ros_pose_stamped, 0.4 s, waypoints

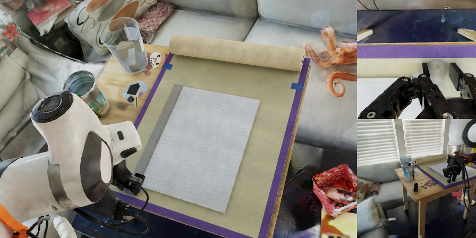R 394 137 27, -1 0 -100, 24 97 0, 34. Camera 151 -179 724, 51 26 -82, 13 -97 -22
pose: {position: {x: 0.3939, y: 0.1368, z: 0.0266}, orientation: {x: -0.122, y: -0.992, z: -0.002, w: 0.005}}
gripper: {position: 0.0342}

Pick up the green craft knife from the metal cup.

pose: {position: {x: 0.4762, y: 0.2231, z: 0.1338}, orientation: {x: -0.210, y: -0.977, z: -0.011, w: 0.042}}
